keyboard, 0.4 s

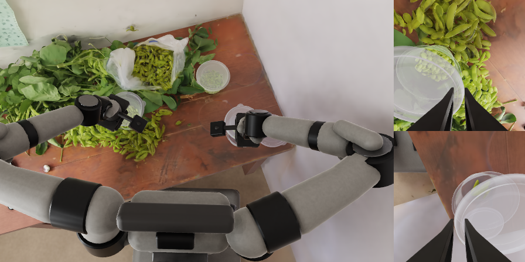R 157 1053 300, 0 100 0, 2 0 100, 13. L -243 1053 353, -2 100 -1, -43 -2 -90, 13. Camera 1186, 1 96 29, 100 -1 0

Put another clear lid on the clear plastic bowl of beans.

R> f8 s1 x13 L> a3 f7 w2 x13
